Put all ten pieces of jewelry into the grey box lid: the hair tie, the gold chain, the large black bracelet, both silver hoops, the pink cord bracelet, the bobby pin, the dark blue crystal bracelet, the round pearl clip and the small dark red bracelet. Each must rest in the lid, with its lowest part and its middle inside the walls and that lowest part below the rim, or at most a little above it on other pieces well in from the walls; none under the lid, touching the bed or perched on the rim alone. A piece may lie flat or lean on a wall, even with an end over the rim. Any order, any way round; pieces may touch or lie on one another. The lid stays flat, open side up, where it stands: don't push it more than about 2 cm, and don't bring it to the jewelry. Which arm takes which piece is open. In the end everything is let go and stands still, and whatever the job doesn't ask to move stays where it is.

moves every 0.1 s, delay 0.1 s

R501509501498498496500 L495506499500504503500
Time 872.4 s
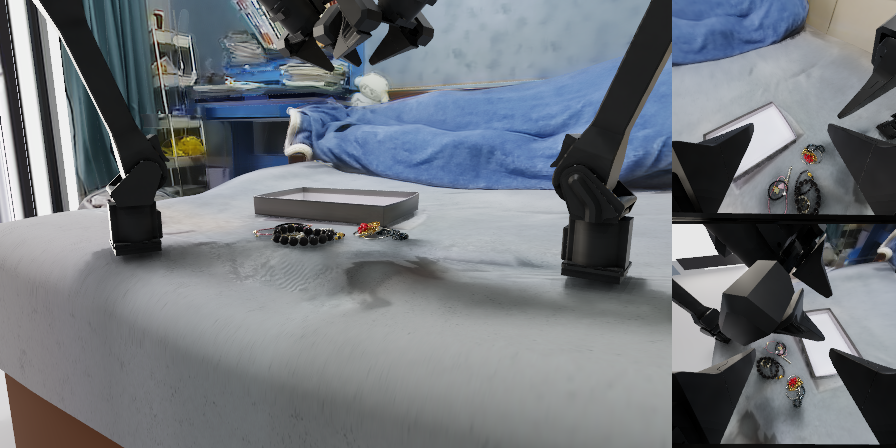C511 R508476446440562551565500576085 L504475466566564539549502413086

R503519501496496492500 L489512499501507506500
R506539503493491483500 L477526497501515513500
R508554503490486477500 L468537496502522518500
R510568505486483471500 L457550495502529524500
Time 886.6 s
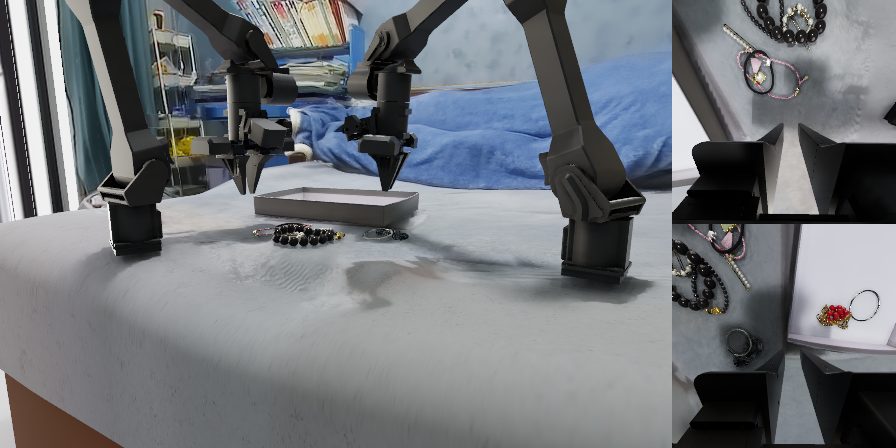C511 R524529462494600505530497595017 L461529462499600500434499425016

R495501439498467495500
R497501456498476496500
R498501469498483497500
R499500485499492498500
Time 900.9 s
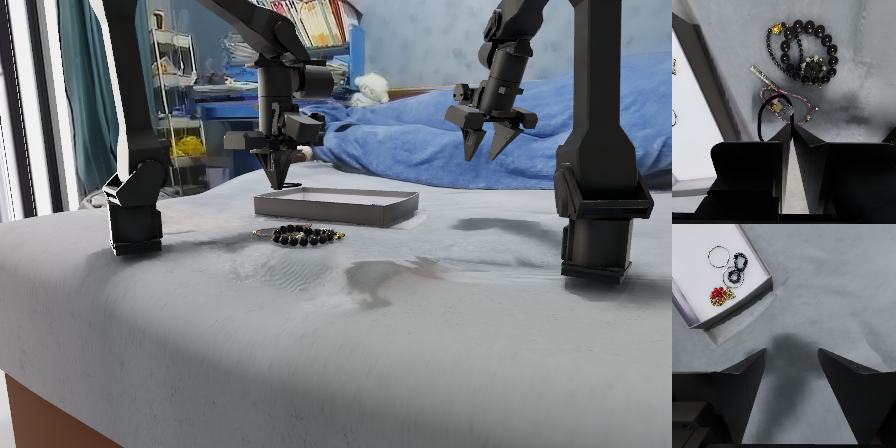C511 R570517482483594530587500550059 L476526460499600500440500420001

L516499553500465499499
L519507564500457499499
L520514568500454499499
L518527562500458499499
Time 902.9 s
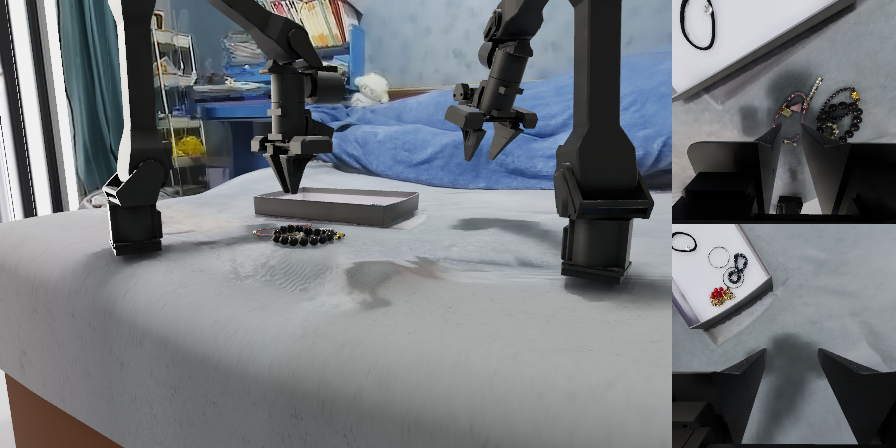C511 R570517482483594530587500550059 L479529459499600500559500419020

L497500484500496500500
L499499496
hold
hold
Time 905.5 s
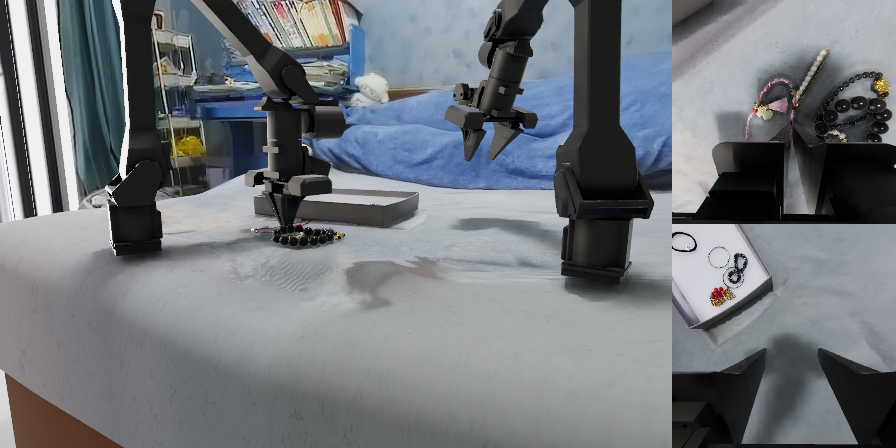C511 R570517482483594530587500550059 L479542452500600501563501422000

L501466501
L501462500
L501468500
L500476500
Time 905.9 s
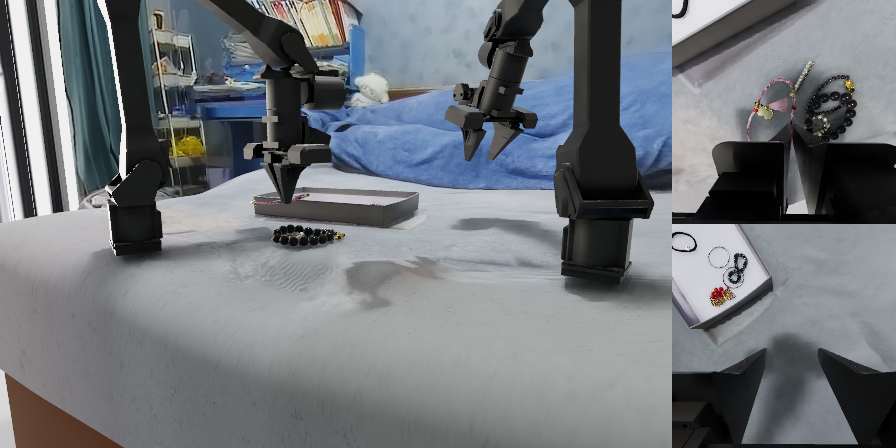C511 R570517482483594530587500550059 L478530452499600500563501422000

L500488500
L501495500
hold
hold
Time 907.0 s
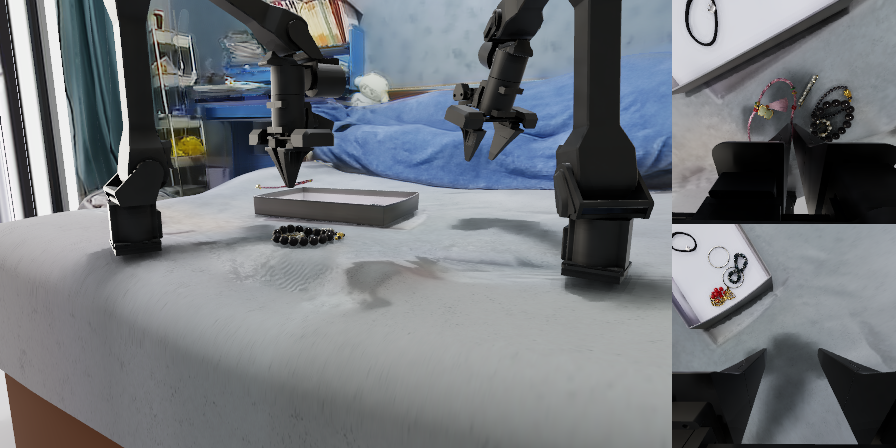C511 R570517482483594530587500550059 L480526462499600500559500419000

L510498570501511500500
L511504576501511499500
L511511576501511500500
L510526569500510500500
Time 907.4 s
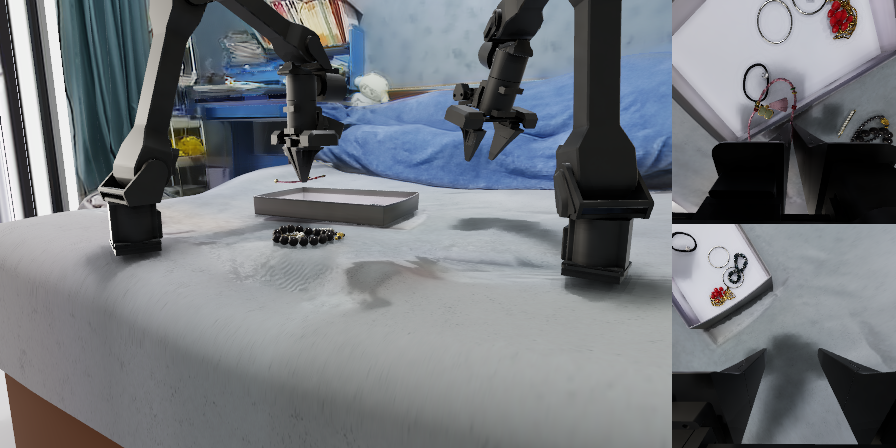C511 R570517482483594530587500550059 L484527490500600500547500412000

L510537562500509500500
L507534546500507500500
L506524533501505500500
L503512516
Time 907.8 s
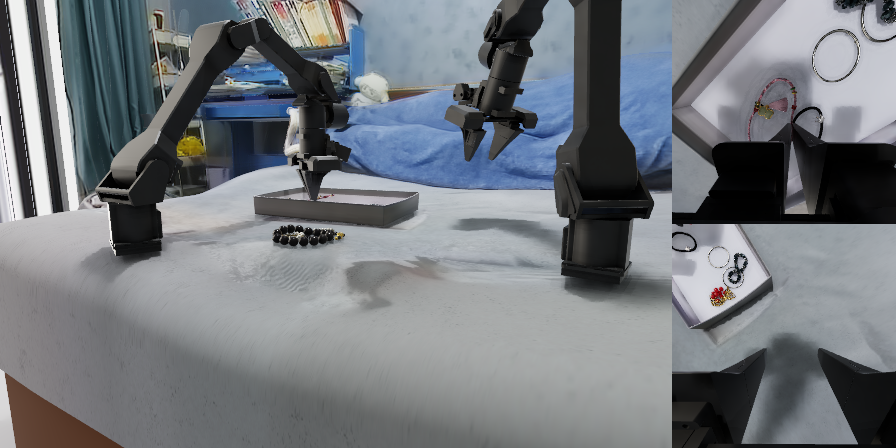C511 R570517482483594530587500550059 L487540512500600500537500407000

L501505506
L500501501500500500522
L500500501500500500522
L500492500500500500518
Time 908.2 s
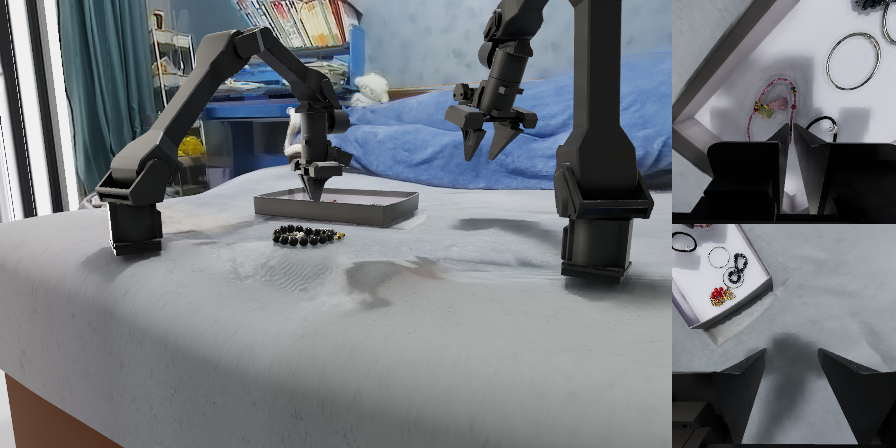C511 R570517482483594530587500550059 L488542515500600500535500406014

L500485499
L499475486500501500500
L500468474500502500500
L500473454500504500500
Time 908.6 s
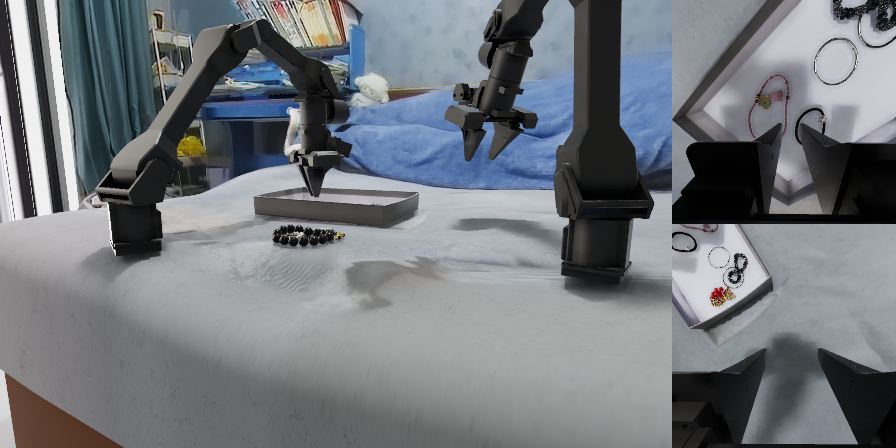C511 R570517482483594530587500550059 L488535511500600500534500406020

L499480441500505500500
L499492429500506500500
L499498425500507500500
L500502426500507500500
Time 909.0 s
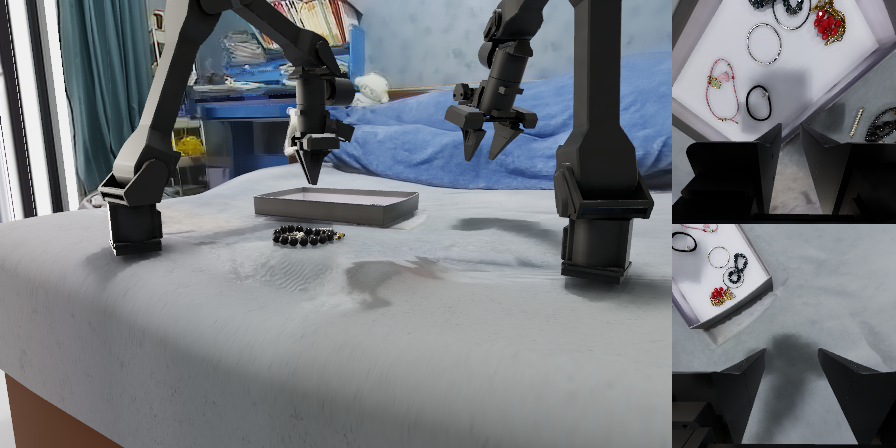C511 R570517482483594530587500550059 L488528487499600500527500404020

L500501430500506500500
L500501445500504499500
L499501456500504500500
L500500476
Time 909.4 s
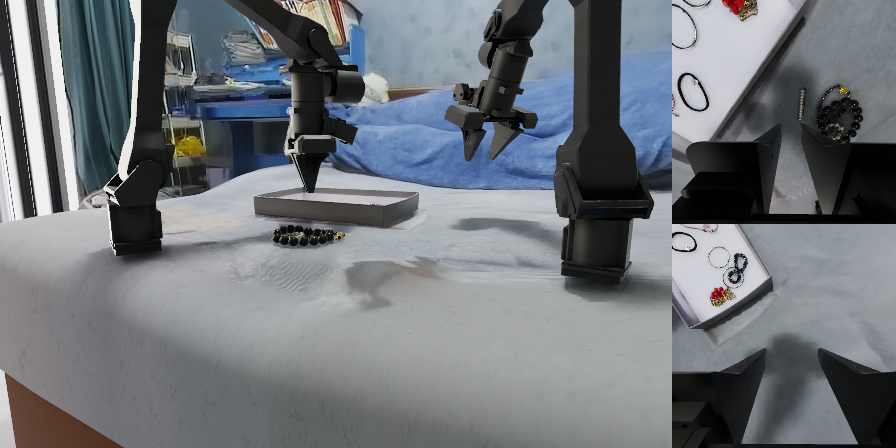C511 R570517482483594530587500550059 L488528461499600500519500402020

L500500490
hold
hold
hold
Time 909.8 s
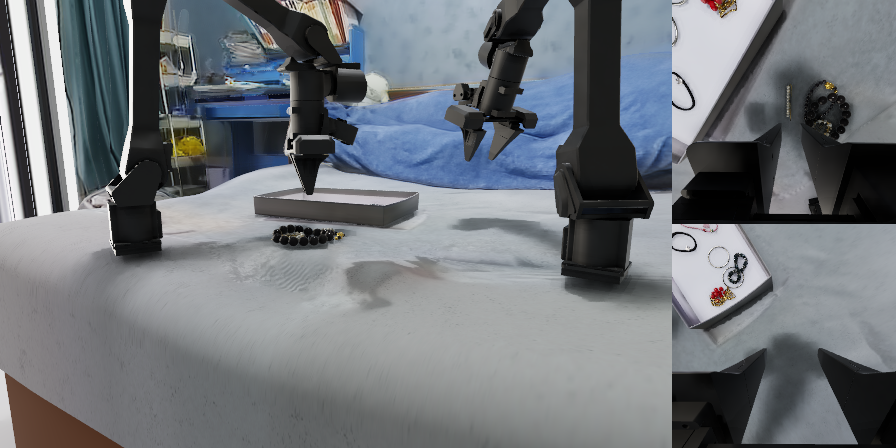C511 R570517482483594530587500550059 L488528457499600500518500402020

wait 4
L502506501
L505512502
L507521503
L507527503
L504528501
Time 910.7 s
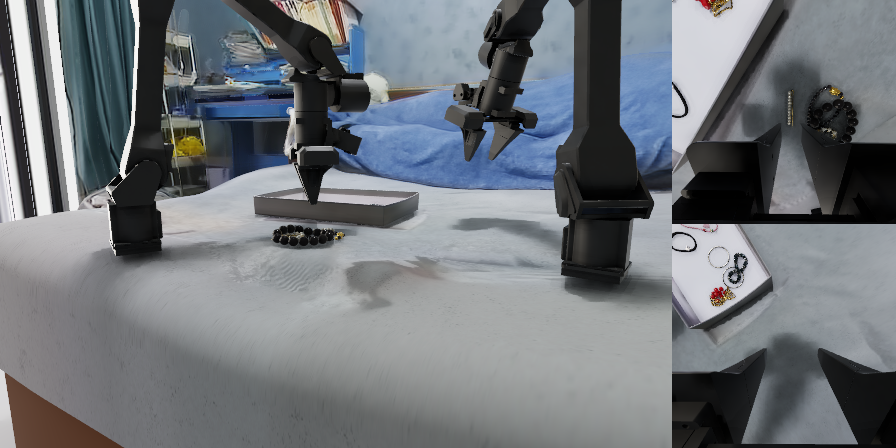C511 R570517482483594530587500550059 L490536458499600500518500402020

L501526500
L501518500
L500513500
L501507500
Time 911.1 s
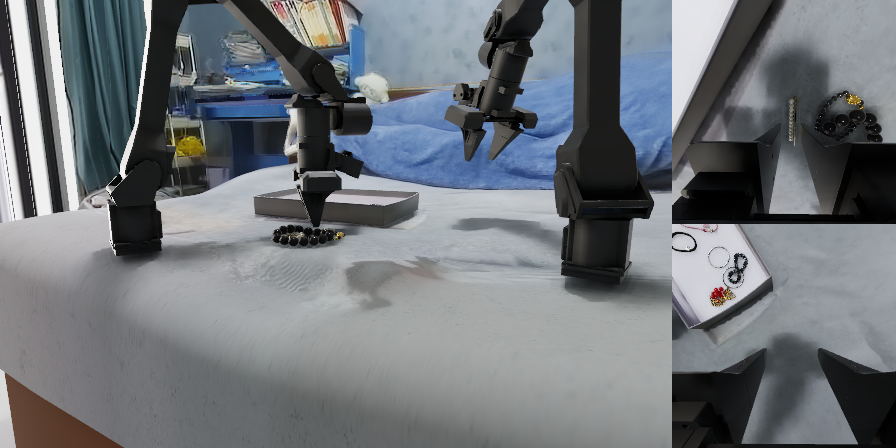C511 R570517482483594530587500550059 L490543458499600500518500402020

L500505500
L500503500
L500503500
L500502500500500500479
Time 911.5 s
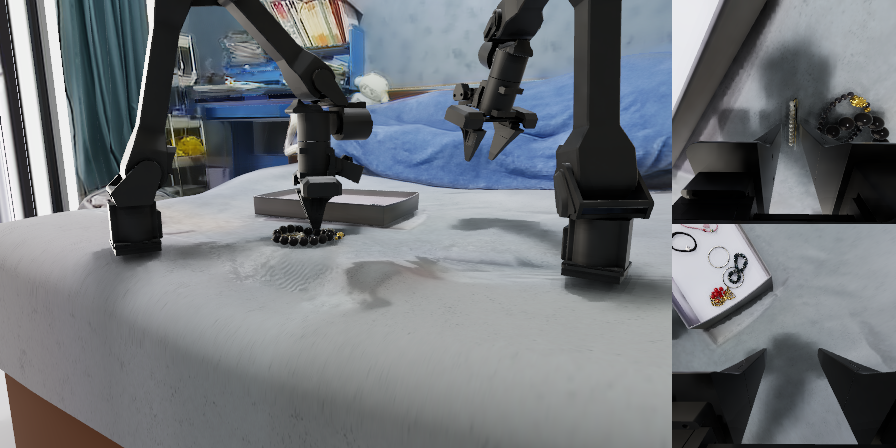C511 R570517482483594530587500550059 L490545458499600500518500402020

L500501500500500500480
L500500500500500500492
L500500500500500500495
L500497500500500500495
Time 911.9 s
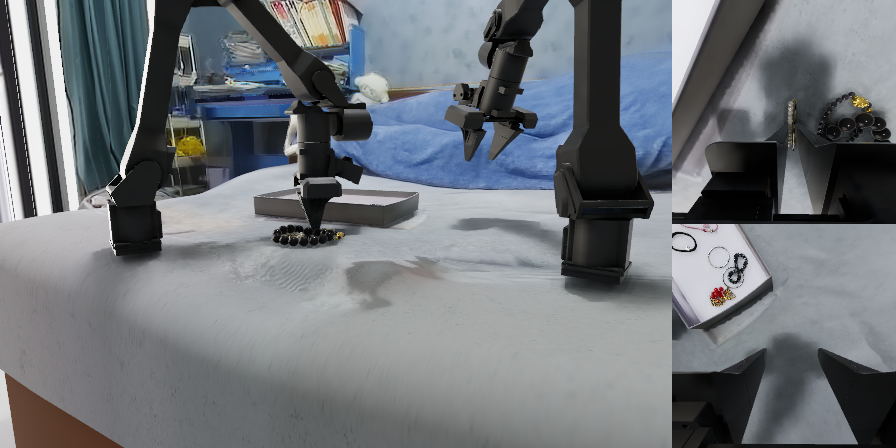C511 R570517482483594530587500550059 L490545458499600500518500402006

L500494500500500500495
L500484500
L500475500
L501466500
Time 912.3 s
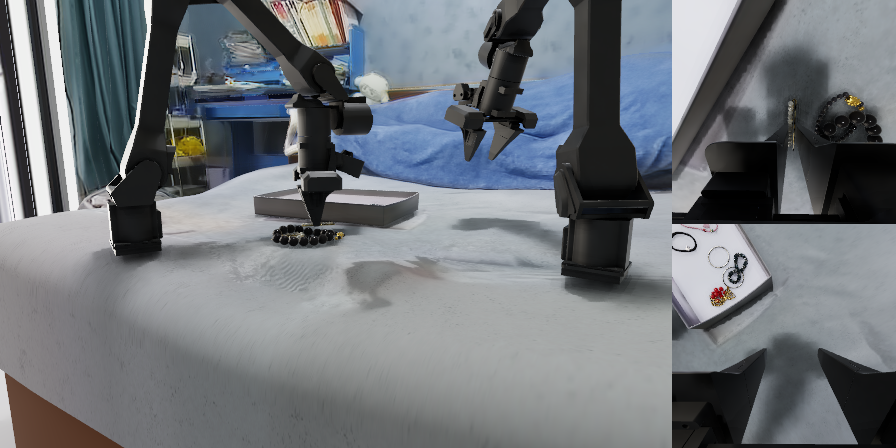C511 R570517482483594530587500550059 L491541458500600501518501402006

L499463499
L499469499
L500476500
L500488500
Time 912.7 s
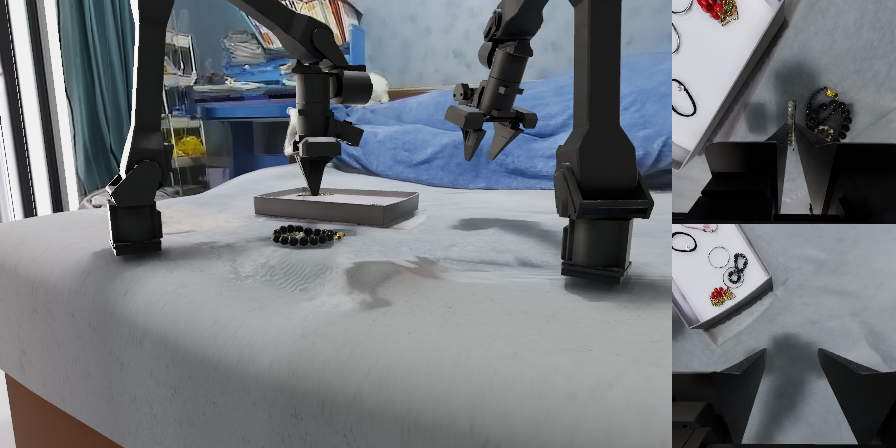C511 R570517482483594530587500550059 L490528458499600500518500402006

L500496500
hold
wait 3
L496500509500499500495
L493500518500498500495
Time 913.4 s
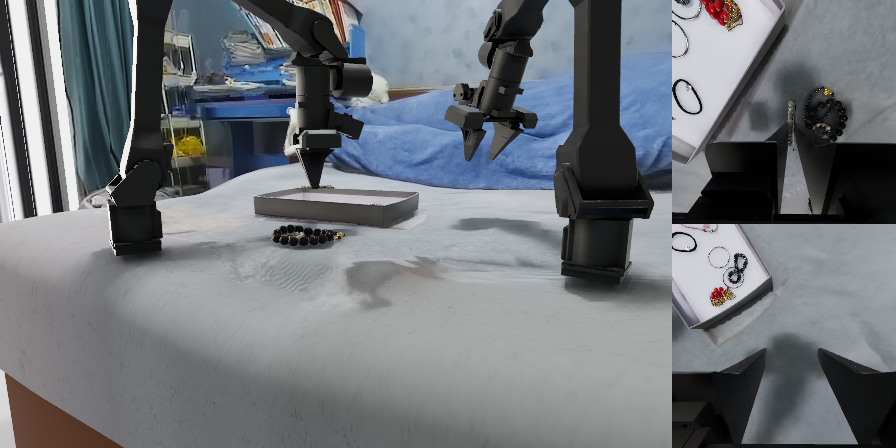C511 R570517482483594530587500550059 L490526458499600500518500402006

L487499538500495500495
L483499553500494499495
L478502567500493499495
L476505571500492500495
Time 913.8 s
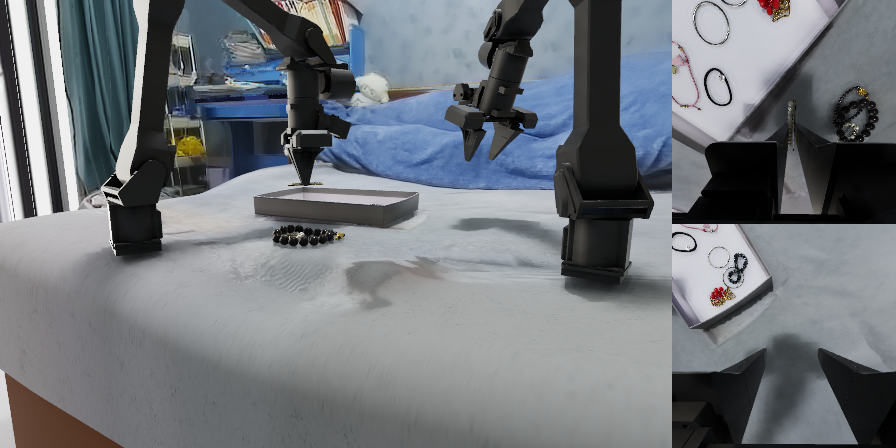C511 R570517482483594530587500550059 L484526475500600500525500403006

L477520569500492500495
L479535564501493500495
L485537547501495500495
L490530533501497500495
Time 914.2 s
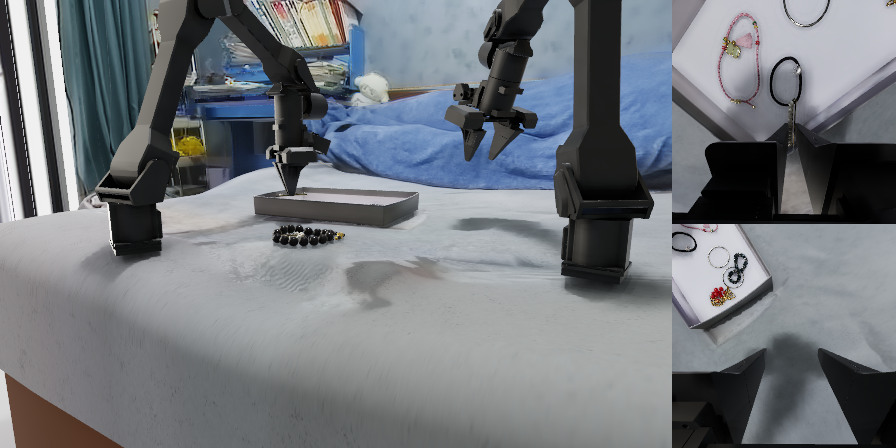C511 R570517482483594530587500550059 L475536501500600500535500406006

L496516516
L499506506
L501500500500500500517
L501500500500500500517
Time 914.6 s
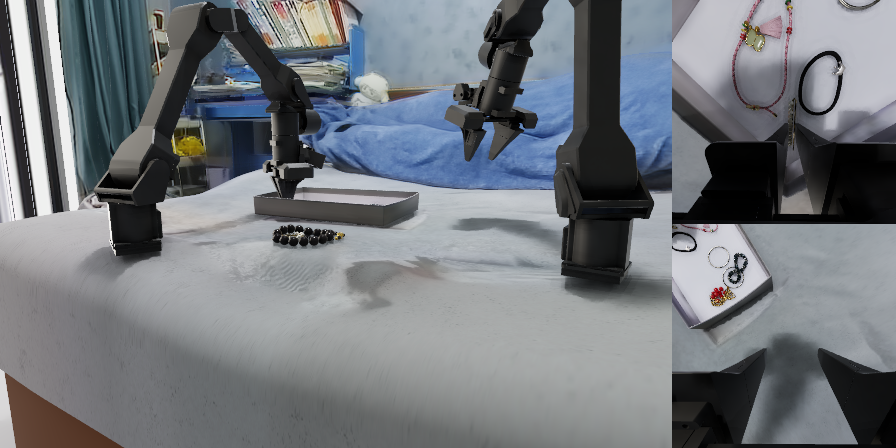C511 R570517482483594530587500550059 L473543507499600500537500407006

L501493500500500500515
L501485499
L502474490
L503467480500501500500
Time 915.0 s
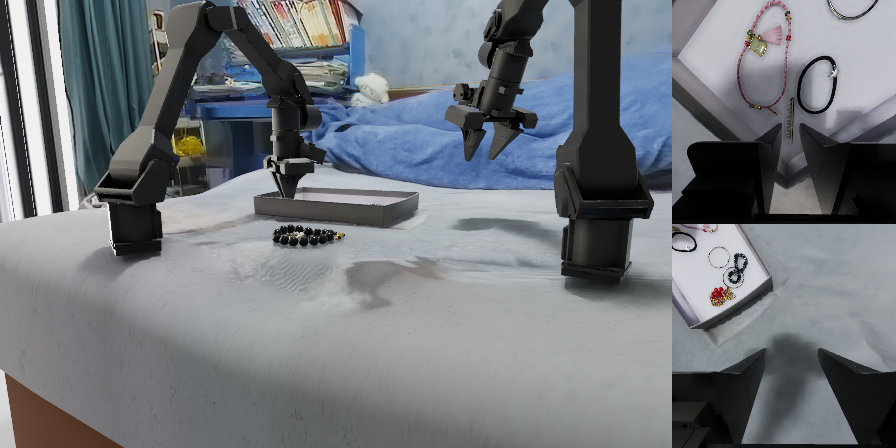C511 R570517482483594530587500550059 L474539506500600500537500407020

L506472464500503500500
L508480453500504500500
L511491440499505500512
L511498433499505499512
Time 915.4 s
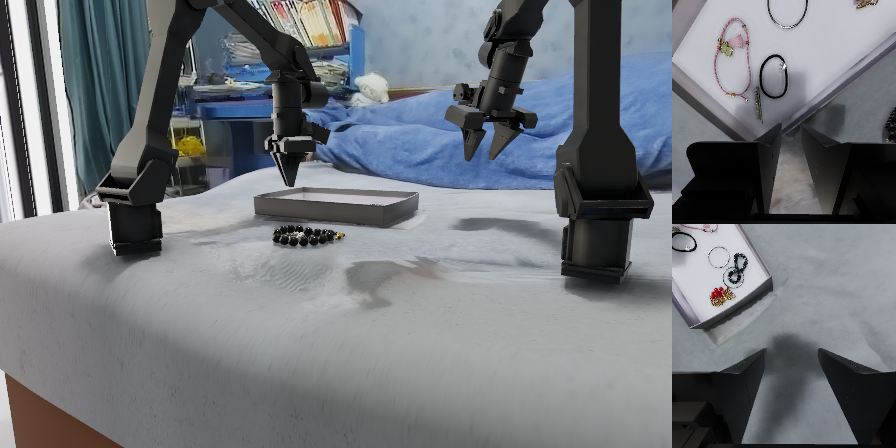C511 R570517482483594530587500550059 L477528488499600500532500405027

L512502426499506500505
L513501424500506500500
L514500424500506500500
L513500427500505499500
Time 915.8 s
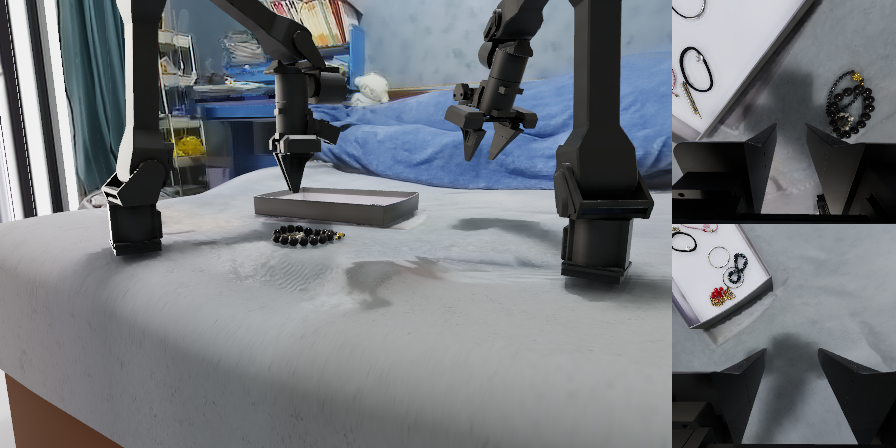C511 R570517482483594530587500550059 L481528461499600499524500403031

L511500436500504499500
L509501444500504500500
L507500459500503500500
L505500469
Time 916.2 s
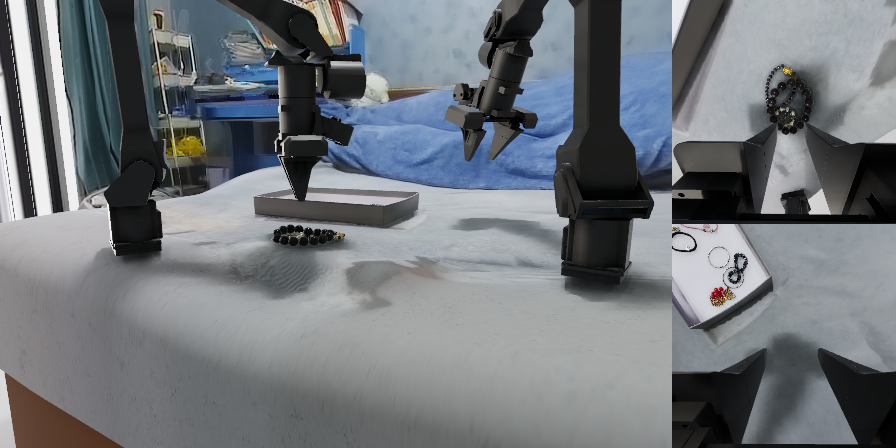C511 R570517482483594530587500550059 L486528437500600500518500402031

L502500484500501500500
L501499493
hold
hold
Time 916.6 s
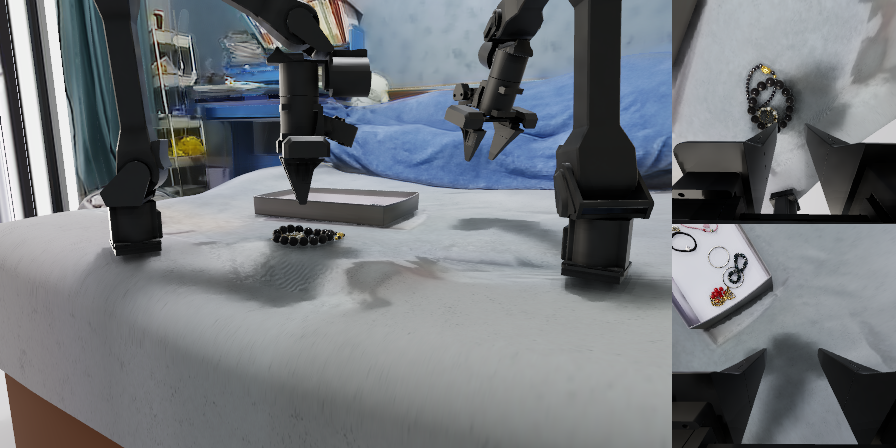C511 R570517482483594530587500550059 L487528431499600500517500401031

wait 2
L502505501500499500500
L505510500
L505519500500498500500
L505524500500497500500
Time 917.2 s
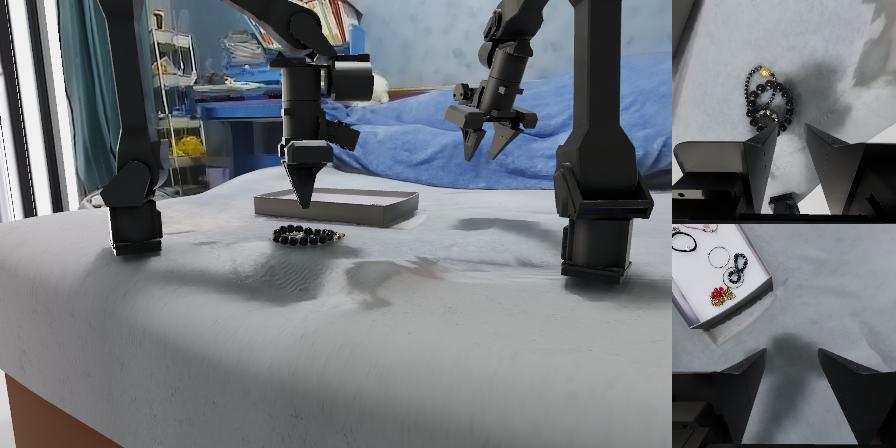C511 R570517482483594530587500550059 L488531431500600500518500402031

L503527500
L502526500
L500521500
L500516500
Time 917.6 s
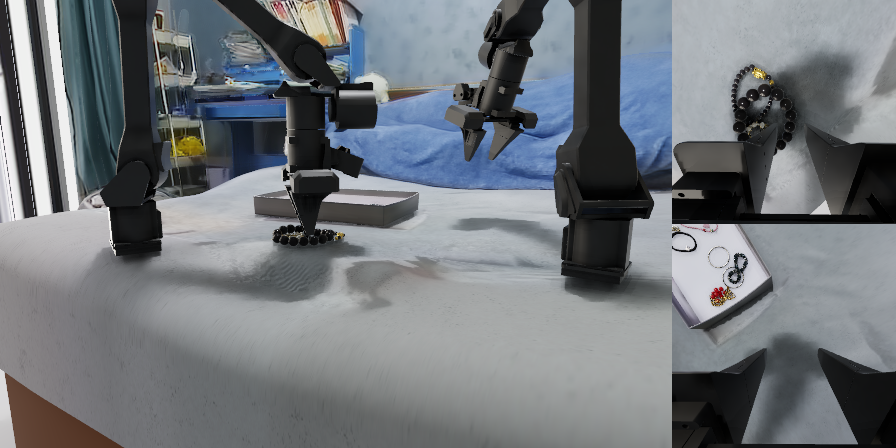C511 R570517482483594530587500550059 L489541431499600500520500402031

L499510500
L499505500
L500502500500500500482
L500501500500500500482
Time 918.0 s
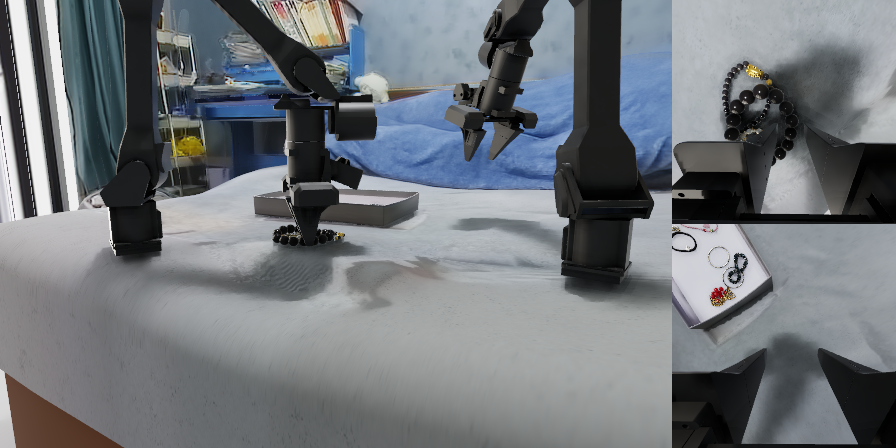C511 R570517482483594530587500550059 L489544431500600500520500402026

L499500500500500500479
L499500500500500500490
L499500500500500500491
L500500500500500500491
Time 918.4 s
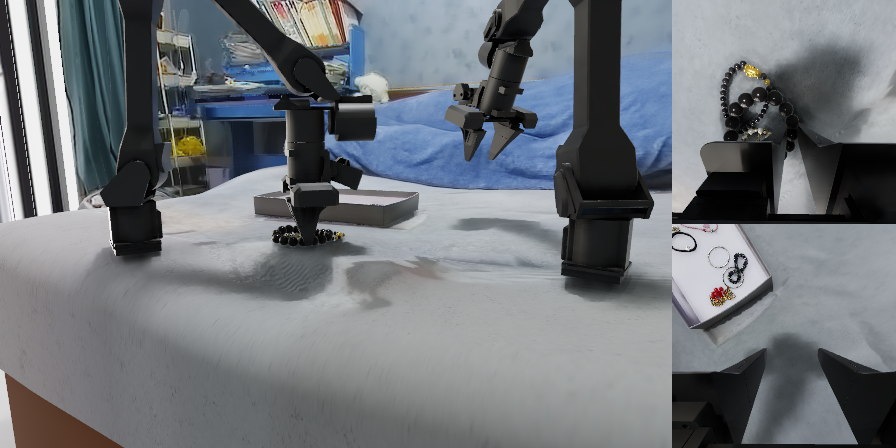C511 R570517482483594530587500550059 L489545431500600500520500402009

L500497500500500500491
L500493500
L500481500
L500471500
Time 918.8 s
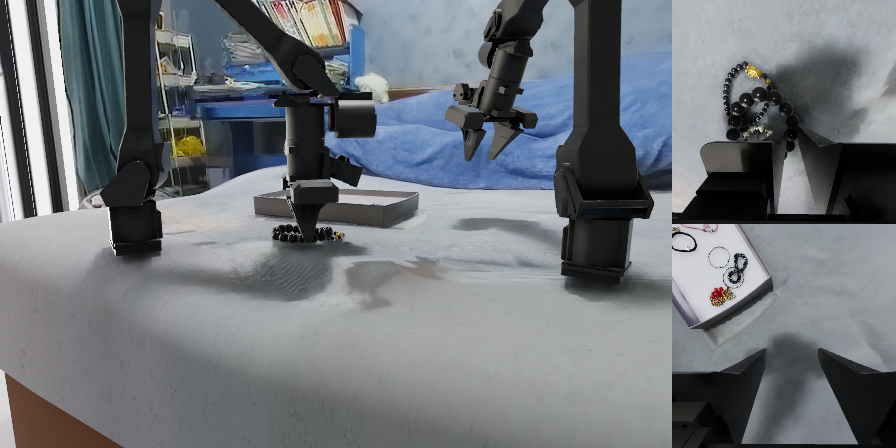C511 R570517482483594530587500550059 L489542431500600500520500402009

L500461500
L499457500
L500463500
L500472500
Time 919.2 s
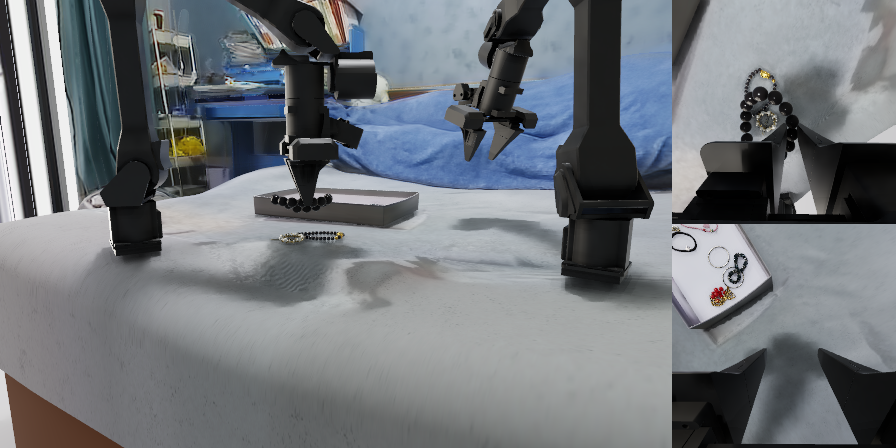C511 R570517482483594530587500550059 L489527431500600500520500402009

L500487500
L500496500
hold
hold
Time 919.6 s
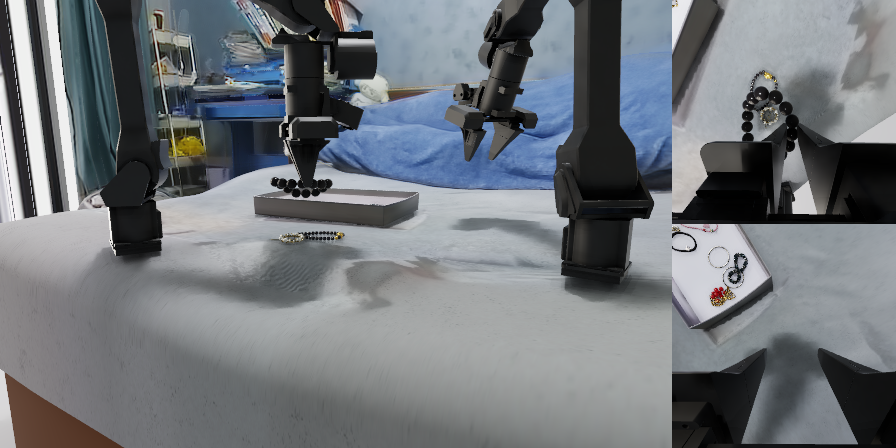C511 R570517482483594530587500550059 L489522431500600500520500402009

hold
hold
hold
hold
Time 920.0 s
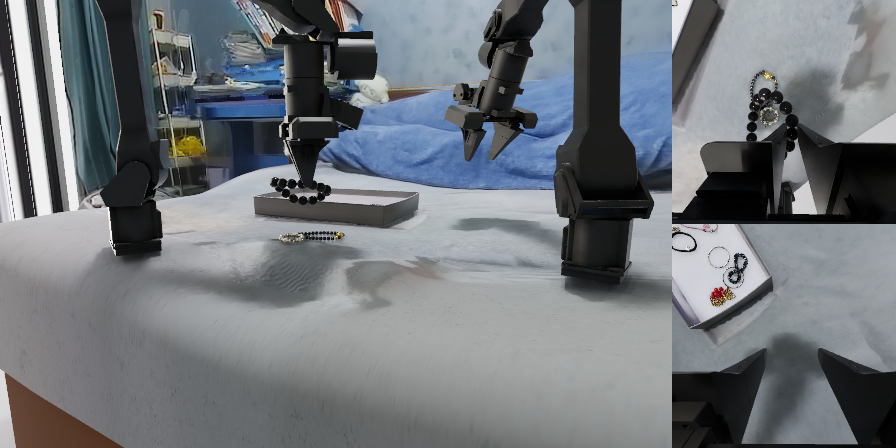C511 R570517482483594530587500550059 L489522431500600500520500402009

hold
hold
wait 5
L500498501
L500496501
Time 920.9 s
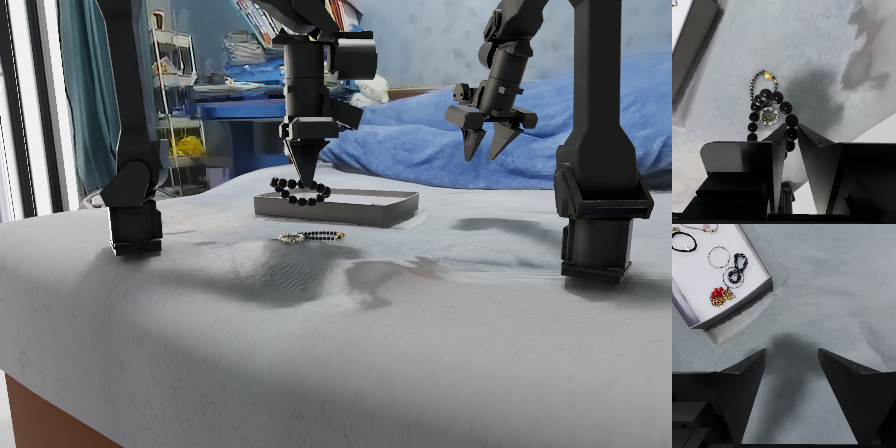C511 R570517482483594530587500550059 L489522431500600500520500402009

L504492512
L508489524500498500491
L513490542500496500491
L517493553500494500491
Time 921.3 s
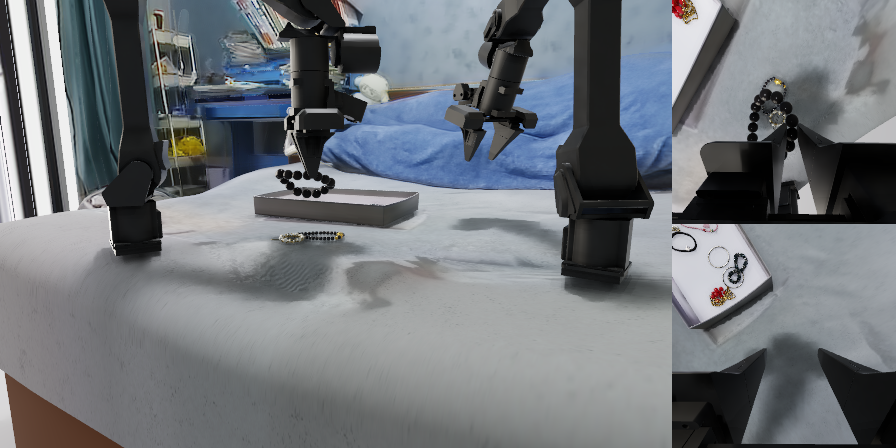C511 R570517482483594530587500550059 L491519438500600500522500402009

L521496565500493500491
L524498571500493500491
L523506572500492500491
L523512569500493500491
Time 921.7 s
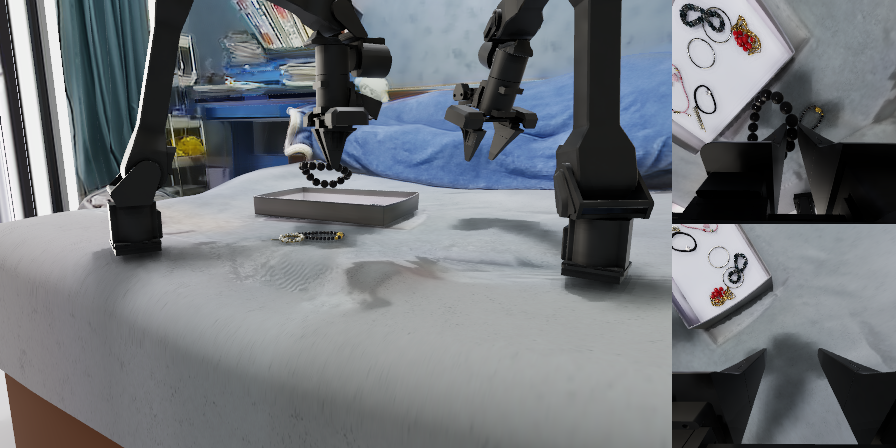C511 R570517482483594530587500550059 L500518464500600500532500405009

L519528558500494500491
L517539549500495499491
L511541530
L507536516
